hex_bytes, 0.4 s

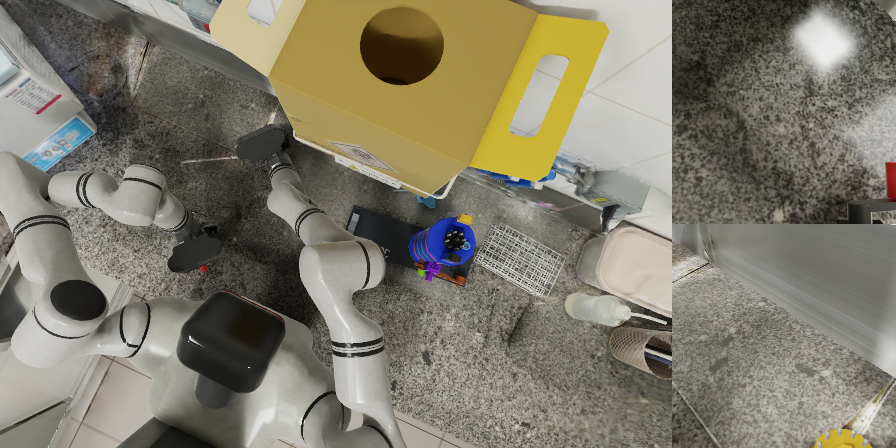R -170 904 311, -30 70 64, 91 1 42, 61. L -305 893 47, -1 98 -21, -90 -11 -43, 16. Camera 933, 0 99 11, 100 0 0

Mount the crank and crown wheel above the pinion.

8037FD8678008008000007FE800800800800800FFF
